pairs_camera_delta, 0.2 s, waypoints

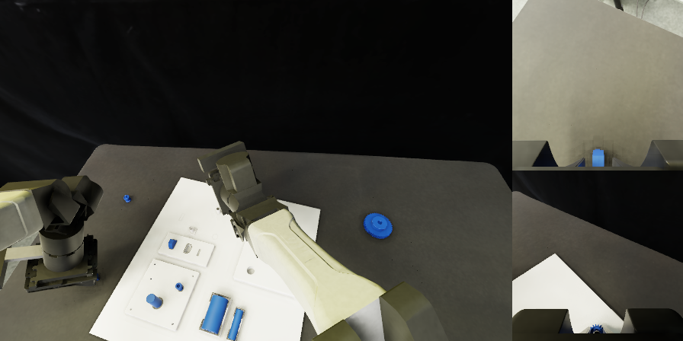R -70 63 634, -39 -23 89, 87 -39 29, 13. L -341 217 536, -40 70 59, -36 -72 60, 31. Camera 569, -3 -63 -78

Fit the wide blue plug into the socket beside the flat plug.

R: position x=+1 y=+1 z=+2 rotation rx=-3.0 ry=+1.5 rz=-0.6 grip=-13 | L: position x=+0 y=+0 z=+0 grip=+1
